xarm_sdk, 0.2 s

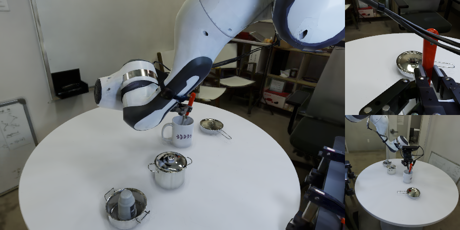R 641 -83 140, -25 -90 -36, -96 27 0, 15. Camera 241 534 488, 54 -71 -46, -78 -62 5
arm.set_servo_cartesian([641.2, -83.2, 139.6, -180.0, -69.0, -105.9])
arm.set_gripper_position(146)

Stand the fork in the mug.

arm.set_servo_cartesian([639.8, -79.6, 135.5, -179.7, -68.5, -107.3])
arm.set_gripper_position(0)
